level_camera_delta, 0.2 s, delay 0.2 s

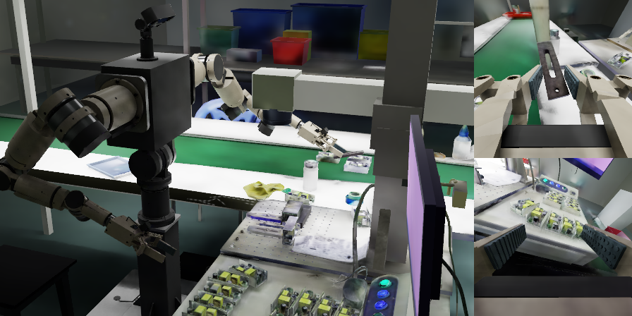R -180 756 1301, 87 38 -33, -22 -29 -93, 76. L 407 718 2034, 78 41 -47, -51 0 -86, 33. Camera 833, 0 34 94, 100 0 0

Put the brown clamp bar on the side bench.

L433540532512528508467
